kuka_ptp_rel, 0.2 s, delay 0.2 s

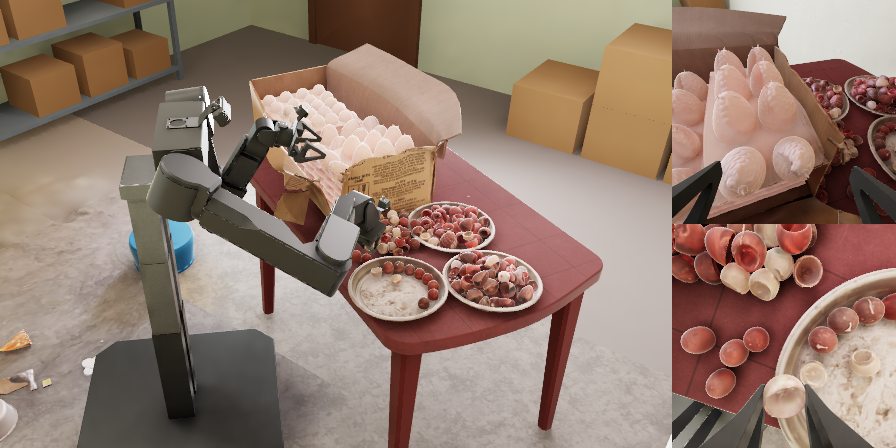R joints -64 23 85 -93 -67 -29 70, 467 -23 83, 21 18 -96, 67 -74 0, 29. L joints 6 -8 6 142 9 2 -80, 360 240 264, 93 1 -37, 0 -100 -1, 99. Camera 172 -1542 1217, 11 82 -56, 99 -13 0

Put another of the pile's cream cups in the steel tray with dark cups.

R: PTP_REL {A1 0.23, A2 2.96, A3 -0.02, A4 -0.97, A5 -0.29, A6 0.67, A7 -0.74}
R: GRIP(24.2)
